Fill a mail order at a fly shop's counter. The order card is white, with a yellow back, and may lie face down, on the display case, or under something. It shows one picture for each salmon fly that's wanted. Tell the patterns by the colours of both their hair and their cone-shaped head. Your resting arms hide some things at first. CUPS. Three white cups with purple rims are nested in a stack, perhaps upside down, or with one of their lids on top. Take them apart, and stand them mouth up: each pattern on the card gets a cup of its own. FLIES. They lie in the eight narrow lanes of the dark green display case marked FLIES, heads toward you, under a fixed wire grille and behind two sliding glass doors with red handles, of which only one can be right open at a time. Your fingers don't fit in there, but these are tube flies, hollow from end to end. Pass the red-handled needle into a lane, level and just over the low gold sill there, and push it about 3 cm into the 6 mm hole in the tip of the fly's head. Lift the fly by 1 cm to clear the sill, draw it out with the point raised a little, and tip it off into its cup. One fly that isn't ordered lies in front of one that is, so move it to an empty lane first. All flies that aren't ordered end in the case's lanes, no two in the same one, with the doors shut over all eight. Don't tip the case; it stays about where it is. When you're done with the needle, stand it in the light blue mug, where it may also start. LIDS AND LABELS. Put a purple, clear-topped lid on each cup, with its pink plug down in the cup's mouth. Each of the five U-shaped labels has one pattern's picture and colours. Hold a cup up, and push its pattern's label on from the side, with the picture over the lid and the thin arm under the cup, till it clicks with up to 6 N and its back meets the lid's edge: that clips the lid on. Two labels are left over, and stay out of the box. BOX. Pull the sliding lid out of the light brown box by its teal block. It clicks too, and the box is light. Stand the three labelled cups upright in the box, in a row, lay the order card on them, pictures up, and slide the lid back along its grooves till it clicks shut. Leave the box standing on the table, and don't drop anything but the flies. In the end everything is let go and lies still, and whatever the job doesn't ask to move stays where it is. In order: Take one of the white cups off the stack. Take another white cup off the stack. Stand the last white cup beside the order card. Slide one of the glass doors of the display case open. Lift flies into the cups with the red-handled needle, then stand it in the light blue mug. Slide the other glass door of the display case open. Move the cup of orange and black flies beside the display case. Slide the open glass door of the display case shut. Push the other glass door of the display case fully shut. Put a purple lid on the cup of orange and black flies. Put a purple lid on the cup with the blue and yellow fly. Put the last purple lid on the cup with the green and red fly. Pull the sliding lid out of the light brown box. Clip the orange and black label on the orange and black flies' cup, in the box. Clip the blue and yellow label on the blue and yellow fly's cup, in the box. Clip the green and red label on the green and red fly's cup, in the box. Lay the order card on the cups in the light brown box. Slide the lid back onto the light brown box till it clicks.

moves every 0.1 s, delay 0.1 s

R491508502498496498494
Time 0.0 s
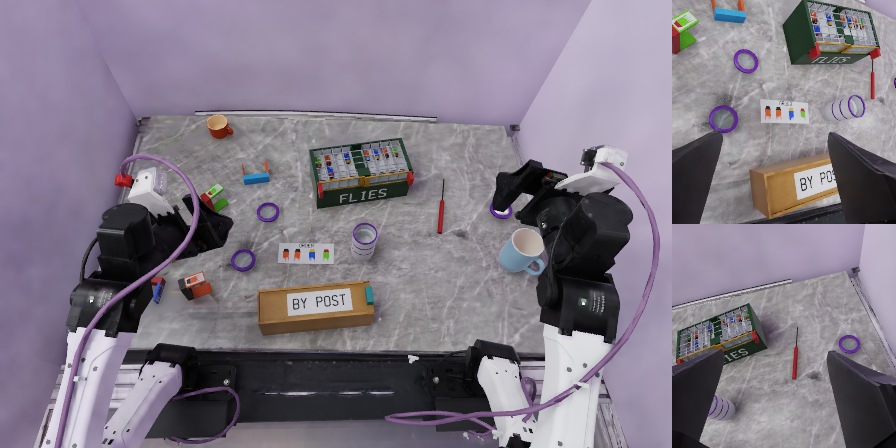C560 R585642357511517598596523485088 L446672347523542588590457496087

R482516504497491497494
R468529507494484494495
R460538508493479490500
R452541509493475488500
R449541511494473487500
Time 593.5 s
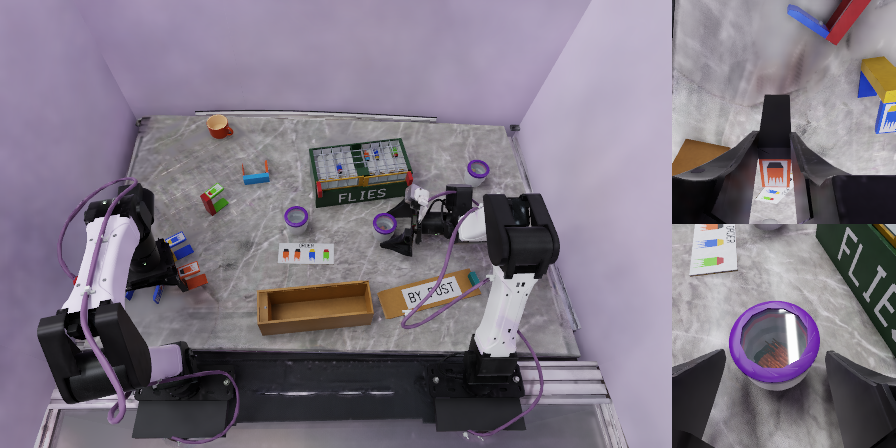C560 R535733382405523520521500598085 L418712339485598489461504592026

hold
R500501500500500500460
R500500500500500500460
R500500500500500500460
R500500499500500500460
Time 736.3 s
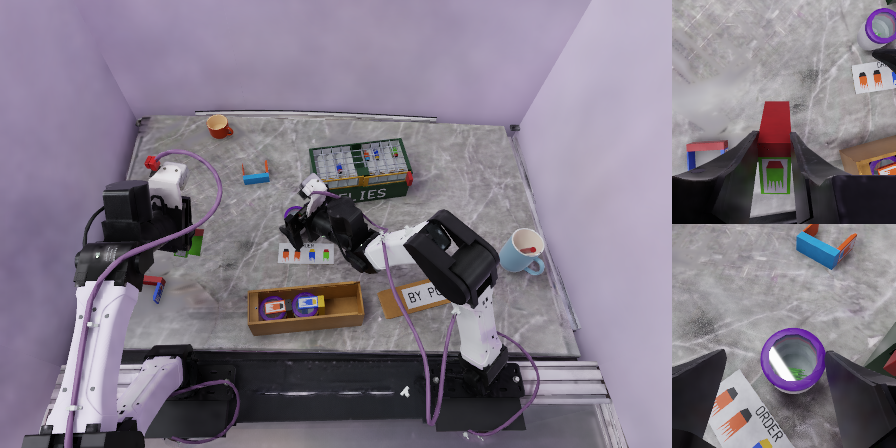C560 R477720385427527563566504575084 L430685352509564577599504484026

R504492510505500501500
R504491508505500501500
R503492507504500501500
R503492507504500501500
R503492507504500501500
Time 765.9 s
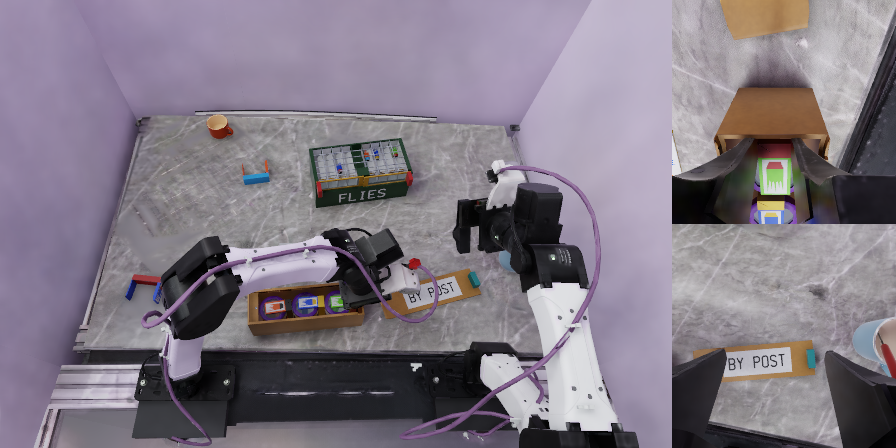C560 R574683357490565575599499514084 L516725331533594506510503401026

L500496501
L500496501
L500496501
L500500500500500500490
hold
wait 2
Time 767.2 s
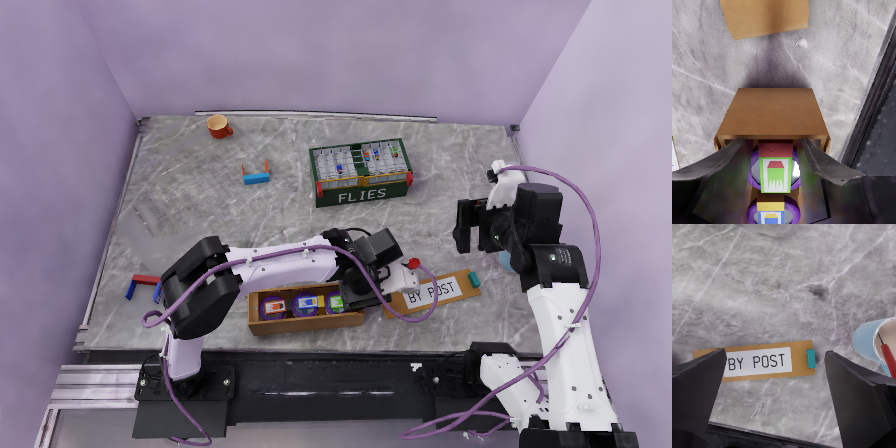C560 R574683357490565575599499514084 L516725331533594505510502401036

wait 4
L500495500
L499490500
L499484500
L499478500
L498459500
L497441501
L484440498501500499540
L469447495501501500540
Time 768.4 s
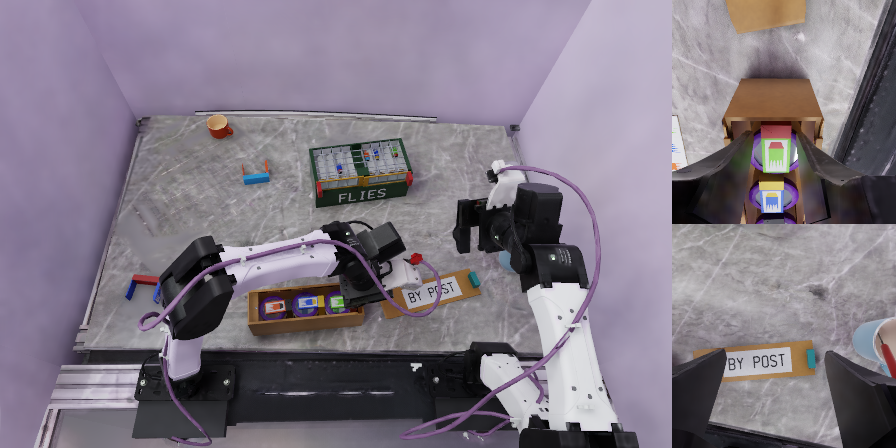C560 R574683357490565575599499514084 L517715331533594506510503401045

L453468492500501502534
L446485491500502504506
L448499490499502506500
L452503499499504507500
L456502509500505507500
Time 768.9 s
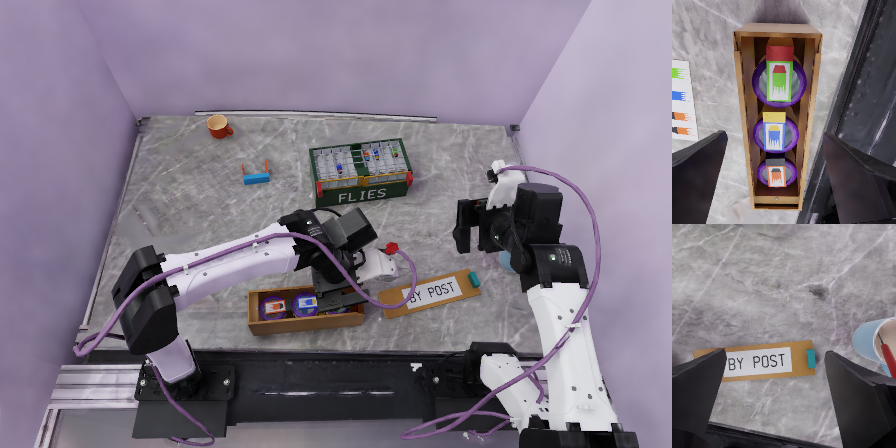C560 R574683357490565575599499514084 L500707329532595507511504401079

L454501516501505507500
L465500511500505505500
L470500515500507506500
L474500521500508506500
L471502530499508507500
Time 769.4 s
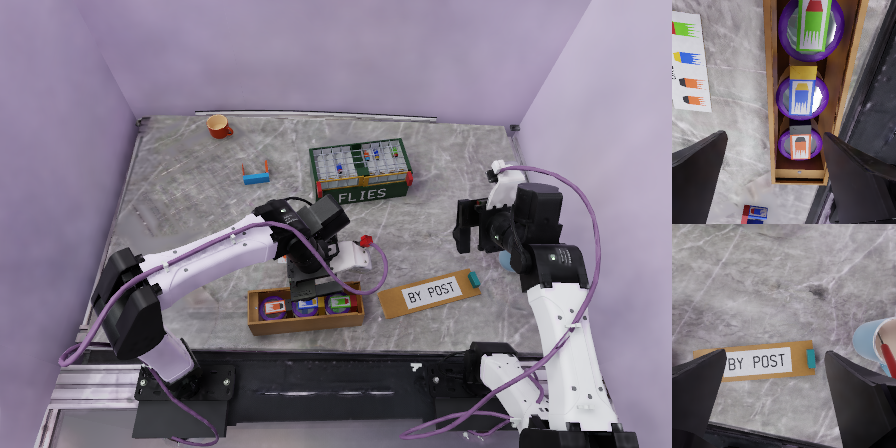C560 R574683357490565575599499514084 L489707336527596508509506401079

L478501525499507506500
L488506528498507505500
L496510530498508505500
L499514538498508505500
L499511529498506504500
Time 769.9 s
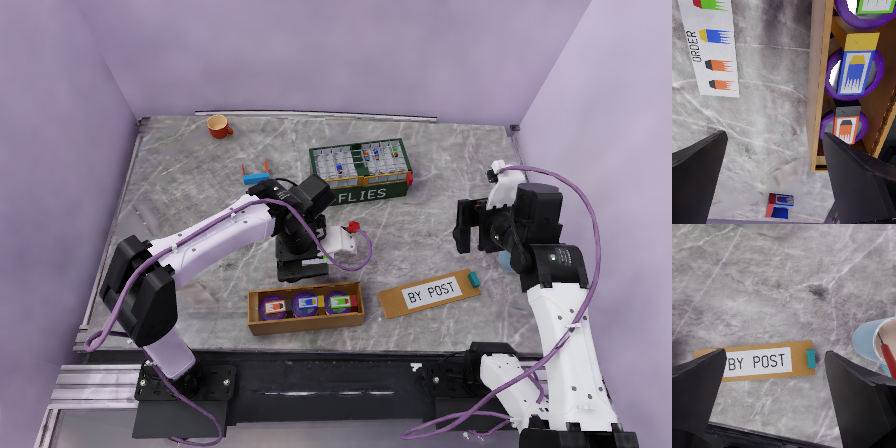C560 R574683357490565575599499514084 L482711350521598506504506400079

L504514527498505502500
L509516524499505501500
L514519528499504501500
L511516523
L510514520
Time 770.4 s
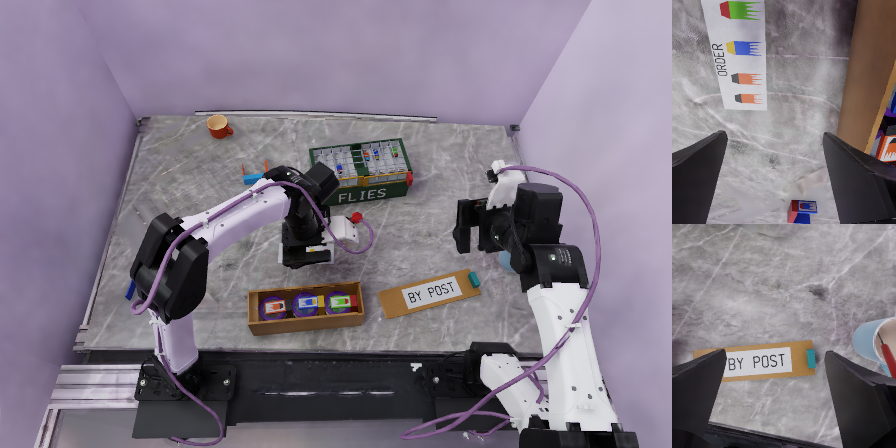C560 R574683357490565575599499514084 L483718358517598504501503400079

L509509518
L510509519501502498500
L509510518
L507509513
L507506511
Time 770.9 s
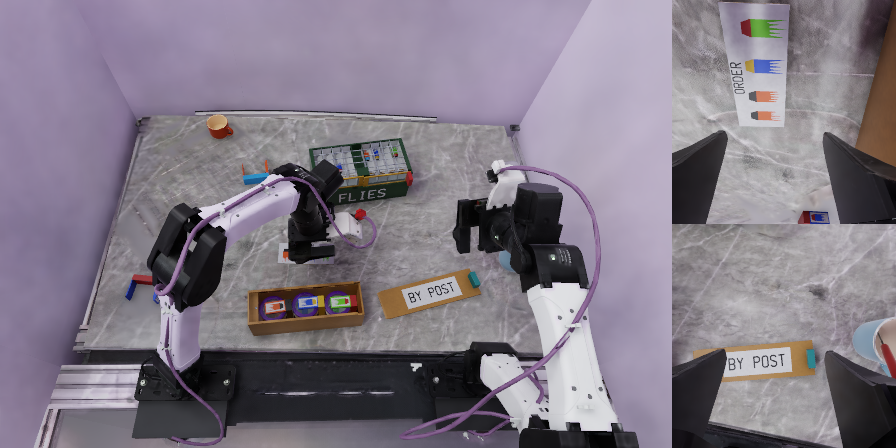C560 R574683357490565575599499514084 L485723363517598503500503400079

L507504511
L507505511
L506506511
L506507510
L506505508
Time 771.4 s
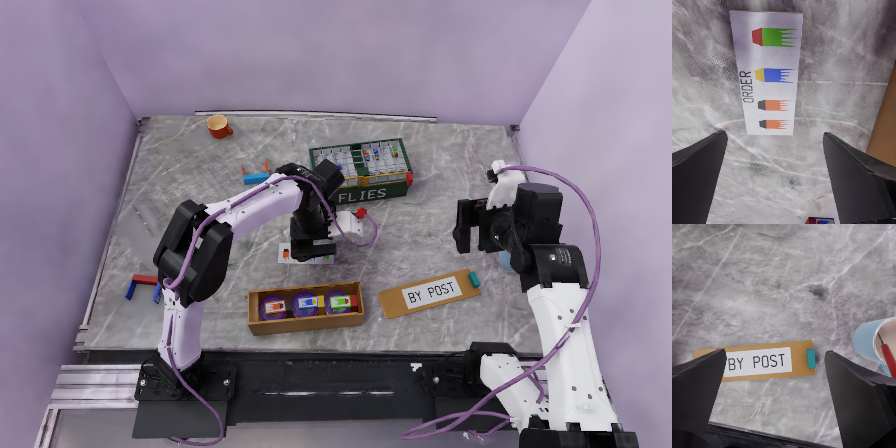C560 R574683357490565575599499514084 L486725366517598504500504400079

L506502507
L505500505
L504499504
L504499504
L504500503
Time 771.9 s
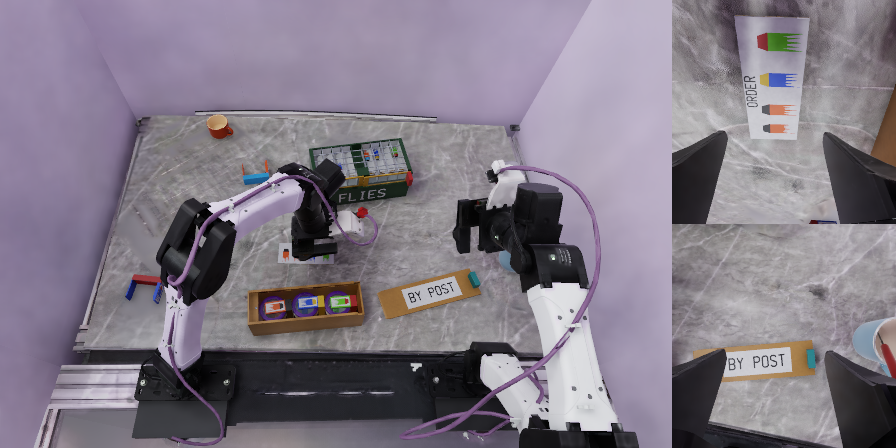C560 R574683357490565575599499514084 L487726367518598504499504400079

L503500503
hold
L500501498
L500500497
L499500497
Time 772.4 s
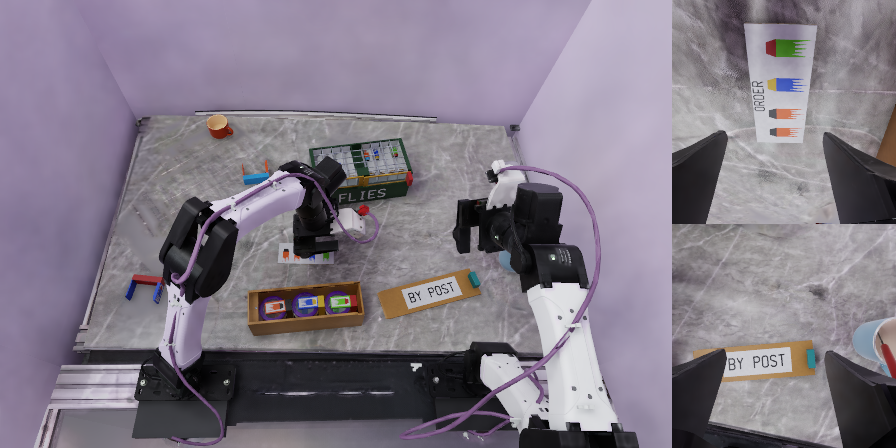C560 R574683357490565575599499514084 L488726369519598504499504400079

L499500497
L499500498
hold
hold
hold
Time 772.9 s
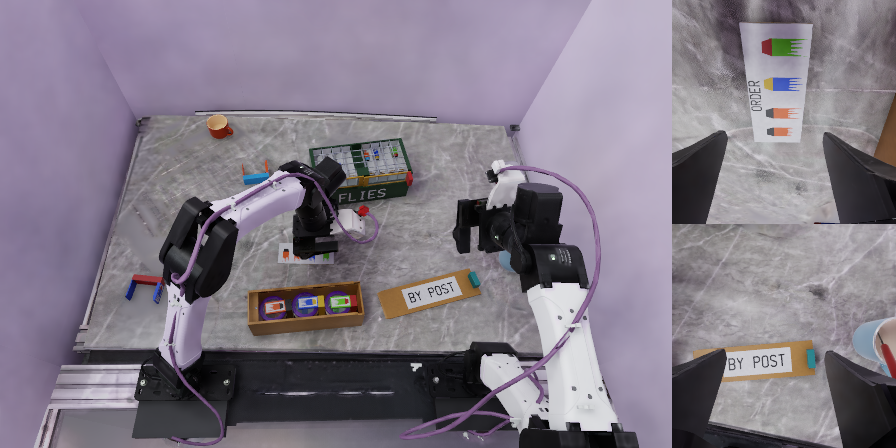C560 R574683357490565575599499514084 L487726368519598503498503400079

L500511500500501501500
L500520500
L500523500
L499527499
L499526499
L500523500
L500521501
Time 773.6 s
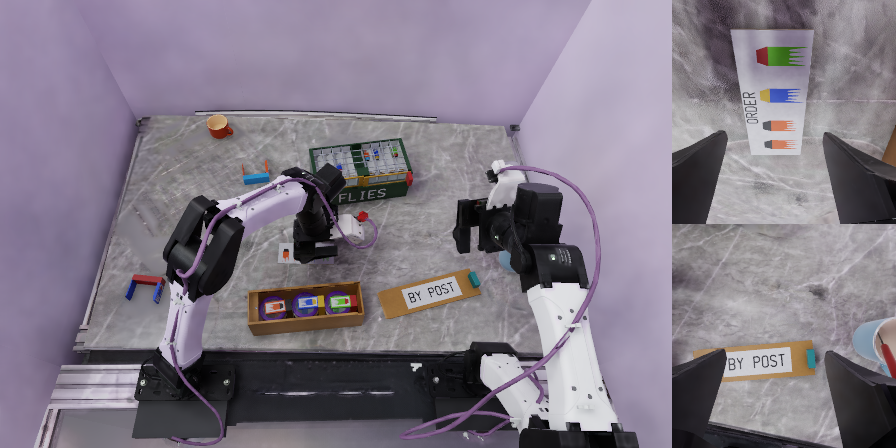C560 R574683357490565575599499514084 L487733368518598502498503400079

L500518501
L500517500
L499517500
L499515499
L499515499
